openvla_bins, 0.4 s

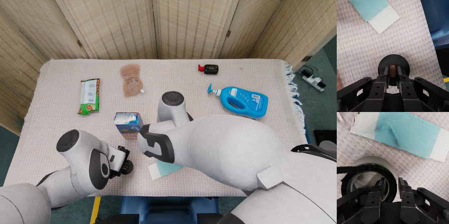R -15 130 829, -9 53 84, -76 51 -40, 24. L -189 226 761, 25 46 85, -31 87 -38, 12. Camera 857, -2 -40 -91

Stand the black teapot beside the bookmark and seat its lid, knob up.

130 117 110 127 129 128 115 128 128 128 128 128 128 1
